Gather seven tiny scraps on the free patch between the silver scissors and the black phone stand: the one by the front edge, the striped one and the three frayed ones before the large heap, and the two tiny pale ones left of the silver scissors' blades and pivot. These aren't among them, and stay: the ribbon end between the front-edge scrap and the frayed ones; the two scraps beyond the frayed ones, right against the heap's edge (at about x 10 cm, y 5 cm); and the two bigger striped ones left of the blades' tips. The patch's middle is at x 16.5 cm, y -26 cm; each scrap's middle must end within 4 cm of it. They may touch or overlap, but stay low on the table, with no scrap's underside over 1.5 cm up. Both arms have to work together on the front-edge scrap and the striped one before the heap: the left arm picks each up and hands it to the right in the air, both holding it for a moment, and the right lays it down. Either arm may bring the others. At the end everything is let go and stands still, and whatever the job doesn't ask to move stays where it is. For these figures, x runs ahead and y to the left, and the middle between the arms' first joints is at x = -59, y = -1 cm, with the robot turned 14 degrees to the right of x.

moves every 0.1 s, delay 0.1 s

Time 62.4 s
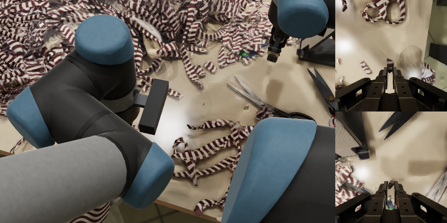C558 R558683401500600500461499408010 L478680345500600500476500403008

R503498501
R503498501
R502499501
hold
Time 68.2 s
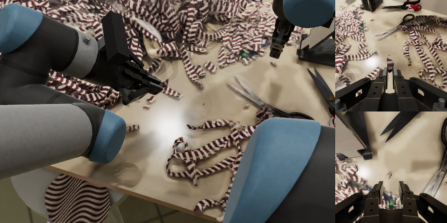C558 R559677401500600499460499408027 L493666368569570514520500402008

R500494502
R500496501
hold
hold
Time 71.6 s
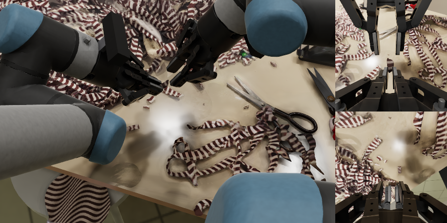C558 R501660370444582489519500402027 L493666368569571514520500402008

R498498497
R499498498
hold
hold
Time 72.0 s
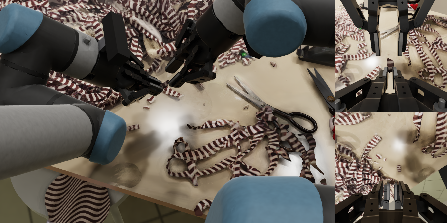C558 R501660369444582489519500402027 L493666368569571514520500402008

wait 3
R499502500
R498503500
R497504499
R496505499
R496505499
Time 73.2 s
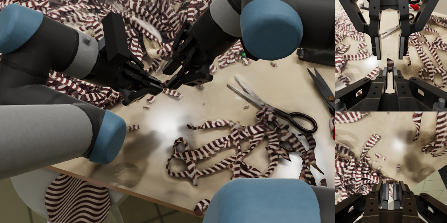C558 R499660369444582489519500402027 L493666368569571514520500402008

R496504499
R496504499
R497504500
R497504500
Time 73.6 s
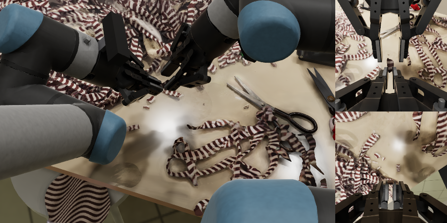C558 R499661368444582489519500402027 L493666368569571514520500402008

R497504500
R498504500
R498504500
R498505500
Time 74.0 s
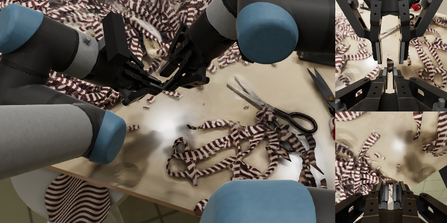C558 R498661368444582489519500402027 L493666368569571514520500402008

R498505500
R498504500
R499504500
R499503500
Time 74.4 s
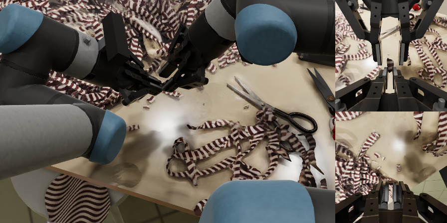C558 R498662368444582489519500402027 L493666368569571514520500402008

R500503500500500500476
R500502500500500500476
R500501500500500500476
hold
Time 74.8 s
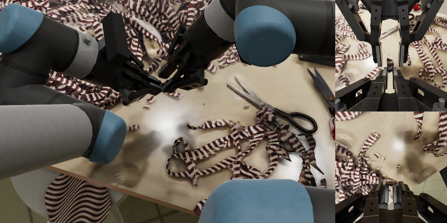C558 R497663368444582489519500402022 L493666368569571514520500402008

R500500500500500500486
R500500500500500500492
R500500500500500500492
R500500500500500500492
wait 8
L500500501500500500520
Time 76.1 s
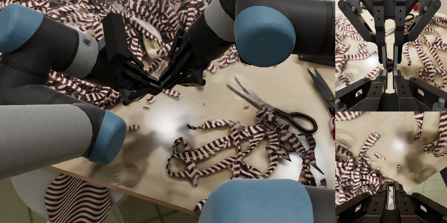C558 R497663368444582489519500402010 L493666368569571514520500402008

L500500500500500500520
L500500500500500500520
L500500500500500500520
L500500500500500500510
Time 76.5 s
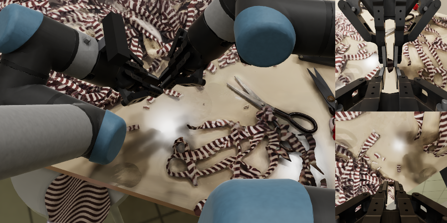C558 R497663368444582489519500402010 L493666368569571514520500402023

hold
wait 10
R507502503499502500490
R525508513499509498490
R553517526499519496490
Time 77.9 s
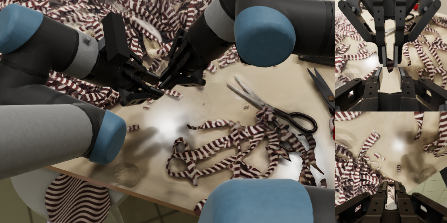C558 R498663368444582489519500402010 L493666368569571514520500402028

R585525539499531493490
R615533548498541492490
R598528539499535493490
R613530538499540493490
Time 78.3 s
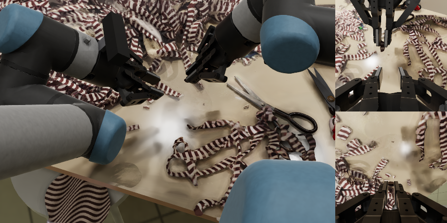C558 R514668377446584500497498400010 L493666368569571514520500402028

R622530534499543494490
R598524526499534495490
R603524523500536496490
R596521517500533497490
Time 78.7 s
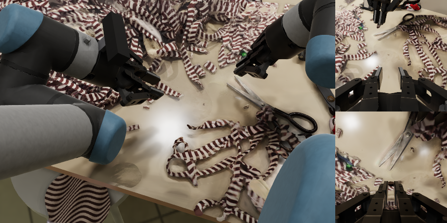C558 R540675386454587515466498406010 L493666368569571514520500402028

R582517513500528497490
R560512508500520498490
R538507505500512499490
R521504502500507499490
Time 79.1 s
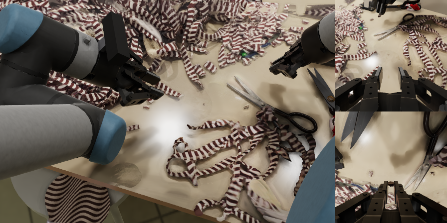C558 R559679390460588525445499417010 L493666368569571514520500402028

R511502501500503500490
R507501501
R504501500
R503500500
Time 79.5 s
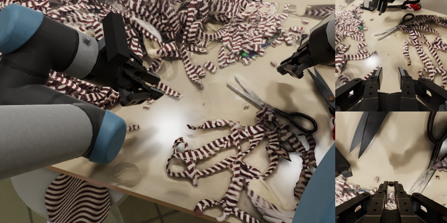C558 R562680390461588527442499419010 L493666368569571514520500402028

R502500501
hold
hold
R500500501 L497496496499499501500
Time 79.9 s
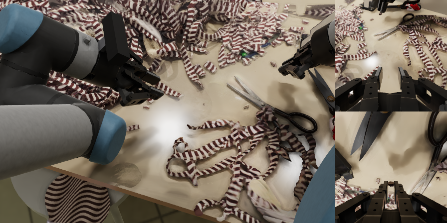C558 R563680390462588527441499419010 L493666368569571514520500402028

R499501501 L494493492499499503500
R499502501 L491490489499498504500
R499503500 L489489485499498506500
R499503500 L488489485499498506500
R499503500 L488489483498497506500
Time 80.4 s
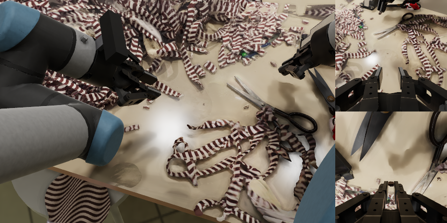C558 R563681390462588527441499419010 L491664366567573515521500402028

R499504500 L487489483498497506500
R499505499 L487489482498497507500
R499505499 L487489482498497507500
R499505499 L488489482498498507500
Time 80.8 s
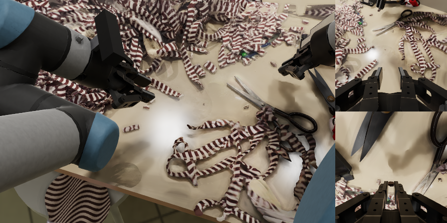C558 R563681391462588527441500419010 L488661362563576515523500403028

R499505499 L487489482498498506500
R499506499 L487489482498498506500
R498506498 L487489482498497506500
R498506498 L487489482498497507500
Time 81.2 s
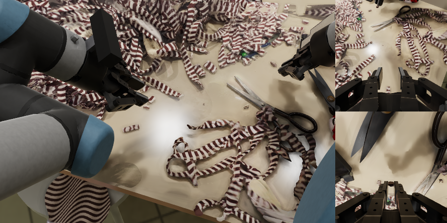C558 R563682391462588527441500419010 L486658358559579515525500403028

R498506498 L487489483498497507500
R498506498 L487489482498497507500
R498506498 L487489482498497507500
R498506498 L487489482498497506500
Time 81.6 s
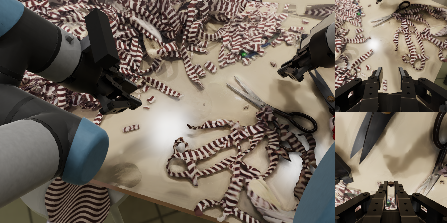C558 R563683391462588528441500419010 L483655354554582516528500404028

R498505498 L487489481498497506500
R498505498 L487490482498498506500
R499505498 L487490482498498506500
R499505498 L487489482498498507500
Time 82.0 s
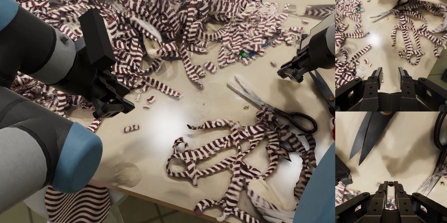C558 R563684391462588528441500419010 L480652350550585516530500405028

R499505498 L487489482498497507500
R498505498 L487489482498497507500
R498505498 L487490483498497506500
R498504499 L487490482498497506500
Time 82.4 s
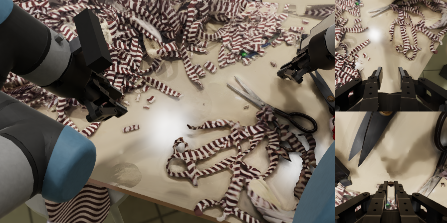C558 R563685391462588527441500419010 L477648347545588515532500405028

R499504499 L487489482498497506500
R499503499 L487489482497497507500
R499503499 L486489482497497507500
R499503499 L487490482497498507500
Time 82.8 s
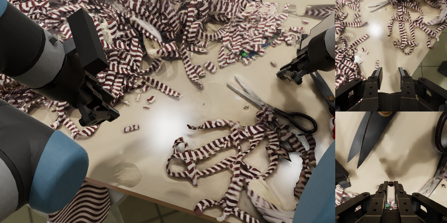C558 R563685391462588527441500419010 L474645343541590515534500406028

R499503499 L487489483498498506500
R499502499 L487488483498498506500
R499502499 L487487483498497506500
R499502499 L487487483498497506500
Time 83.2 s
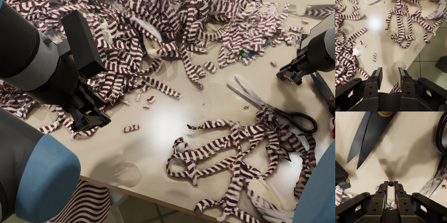C558 R563686391462588527441500419010 L471643338536592514536500407028

R499501499 L488487484498497506500
R499501499500500500514 L488487484498497506500
R499501499500500500513 L488487484498498506500
R499500499500500500513 L488487483498498506500
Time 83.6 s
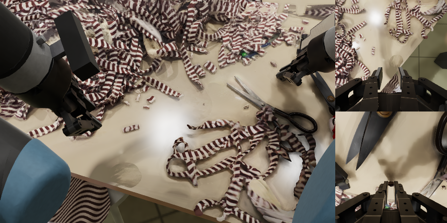C558 R563686390462588527441500419010 L468640334531594513538500408028

R499500500500500500513 L487487483497497506500
R499500500500500500509 L488487484497497506500
L488487484497497506500
L488487484498497506500
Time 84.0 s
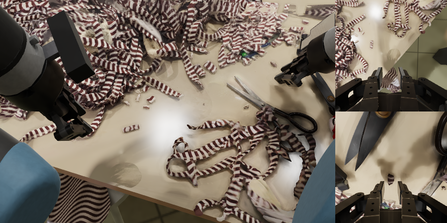C558 R563687390462588527441499419024 L465637330526596511540500409028

L487487483498498506500
L487487483498498506500
L488487484498498506500
L488487484497497506500
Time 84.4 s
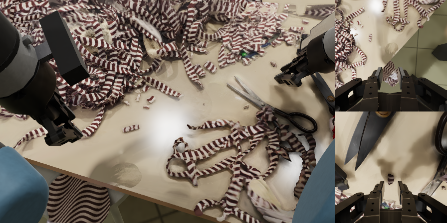C558 R563687390462588527442500419024 L463634326521597510542500409028

L488487484497497506500
L487487483497497506500
L487486483497497506500
L487487484498498506500
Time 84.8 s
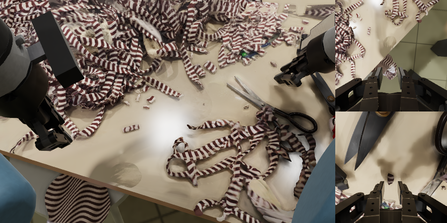C558 R562687390461588527442499419024 L460630323516598508545500410028

R501497500 L487487484498498506500
R501494500 L487487484497498506500
R501492500 L487487483497497506500
R501490500 L488487483497497506500
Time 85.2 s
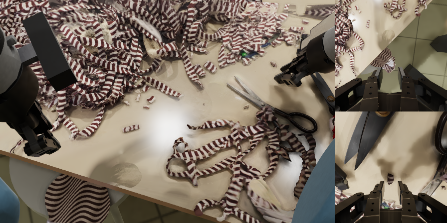C558 R562686390461588527442499419024 L457627319512599506546500411028

R501488500 L488487484497497506500
R501490501 L491490488498498505500
R501487501 L492491490498498504500
R501485501 L494493492499499503500
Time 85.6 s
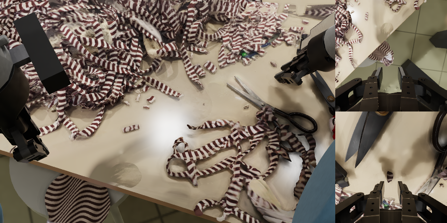C558 R562685390461588527442499419024 L454624315507600504548500412028

R501483501 L494494492499499503500
R501482501 L495494493
R501483501 L495495493499499502500
R501483501 L495495494
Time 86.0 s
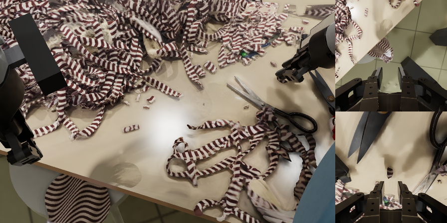C558 R562682390461588527442499419024 L453623313505600503549500413028

R501484501 L496496495499499502500
R501485501 L496496495
R501486501 L497496496
R501487501 L497497496499500502500
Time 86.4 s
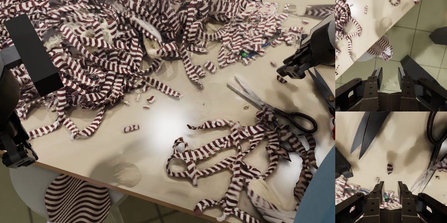C558 R562679390461588527442499419024 L452622312504600502550500413028

R501488501 L497497496
R501489501 L497497496
R501490501 L498497497499499502500
R501491501 L498498497
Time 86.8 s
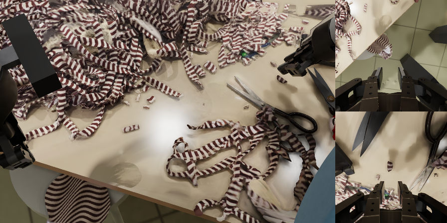C558 R562677390461588527442499419024 L451621311503600501550500413028

R501491501 L498498498
R501491501 L498498498
R501491501 L498498498
R501491501 L498498498
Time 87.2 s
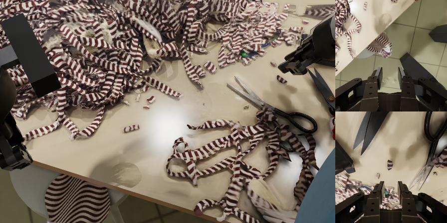C558 R562676390461588527442499419024 L451621310502600501551500414028

R501492501 L498498498
R501492501 L499499498
R501492501 L499499498
R501492501 L499499498500500501500
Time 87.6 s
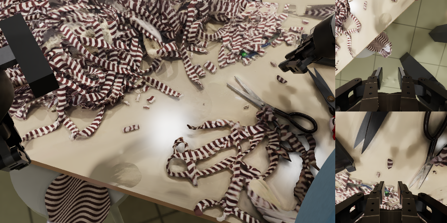C558 R562675390461588527442499419024 L450620310502600501551500414028

R501491501 L498498498
R501492501 L498498498
R501493501 L499499498
R501494501
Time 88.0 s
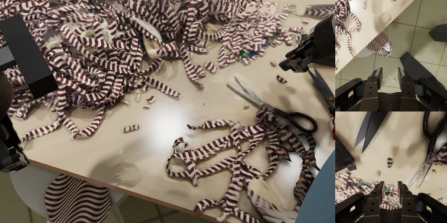C558 R562674390461588527442499419024 L450620309501600501551500414028

R501494501
R501495501
R501497501
R501498501
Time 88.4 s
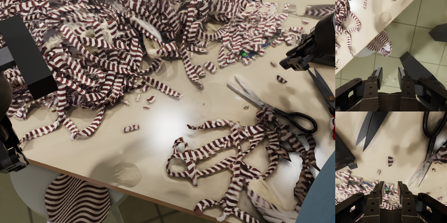C558 R562673390461588527441499419024 L450620309501600501551500414028

hold
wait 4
R496502499500498499500
R484503499500492496500
R466505498501484492500
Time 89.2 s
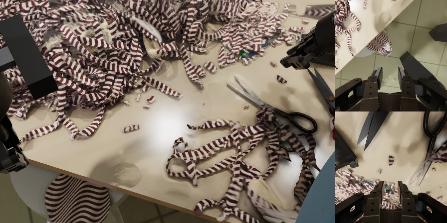C558 R562672390462588527442500419024 L450620309501600501551500414028

R444507497501473487500
R423508495502462483500
R405508491502452479500
R391507486503444477500
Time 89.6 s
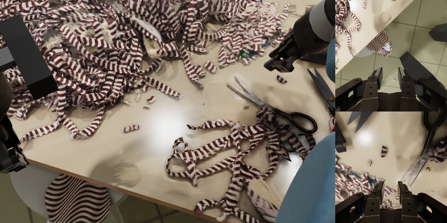C558 R551674390465591521459505409024 L450620309501600501551500414028

R383506480502437476500
R379504475502433475500
R380502471501432476500
R385500468501433477500
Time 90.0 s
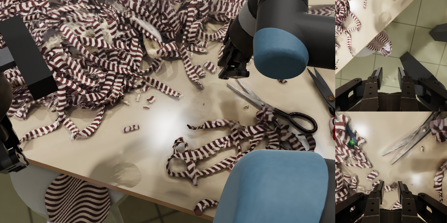C558 R524676385477597509509511401024 L450620309501600501551500414028

R394498467500437479500
R408496468500443482500
R424495471499453485500
R444496478499465489500
